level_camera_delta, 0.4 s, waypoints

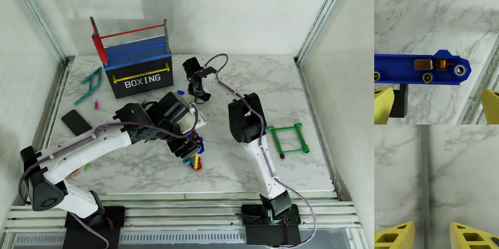R 63 918 689, 6 91 42, 91 13 -40, 31. L 5 712 365, 49 83 25, 45 0 -89, 80. Camera 946, 0 87 50, 100 -1 0

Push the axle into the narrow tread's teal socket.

R498509515503497504499 L500500500500500500501
